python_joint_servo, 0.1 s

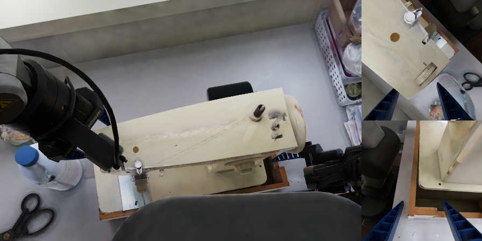R joints -4 -62 28 -85 62 -63 -34, 224 -221 61, -2 77 -64, 97 16 17, 70. L joints -92 80 -86 -124 -74 -61 -23, 284 151 252, -8 -26 -96, -80 59 -10, 61. Camera 136 4 900, 26 -1 -97, -4 -100 0
right.servo_j([-0.061, -1.087, 0.489, -1.479, 1.089, -1.094, -0.593])
right.gripper.move(0.070)
left.servo_j([-1.603, 1.399, -1.504, -2.172, -1.285, -1.060, -0.404])
left.gripper.move(0.061)

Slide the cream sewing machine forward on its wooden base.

right.servo_j([-0.036, -1.160, 0.434, -1.481, 1.031, -1.150, -0.616])
left.servo_j([-1.629, 1.467, -1.470, -2.135, -1.209, -1.117, -0.319])
left.gripper.move(0.060)
